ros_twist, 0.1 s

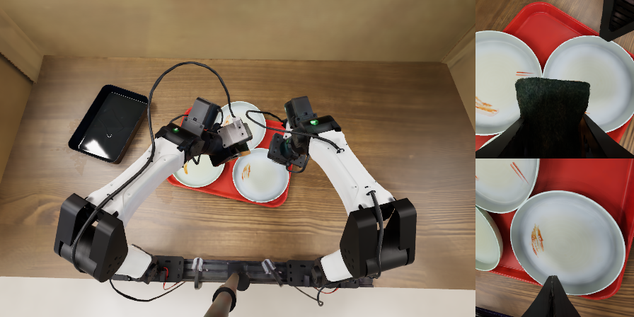R 317 -107 120, 6 32 -94, -23 -92 -33, 0. L 333 10 150, 22 -55 -80, -91 -40 3, 40. Camera 50 -14 874, 33 2 -94, 3 -100 -1

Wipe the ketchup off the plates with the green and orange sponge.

right_twist: {linear: {x: 0.000, y: 0.000, z: 0.000}, angular: {x: 0.00, y: 0.00, z: 0.00}}
right_gripper: {position: 0.000}
left_twist: {linear: {x: -0.001, y: 0.005, z: -0.004}, angular: {x: 0.01, y: 0.03, z: -0.04}}
left_gripper: {position: 0.000}
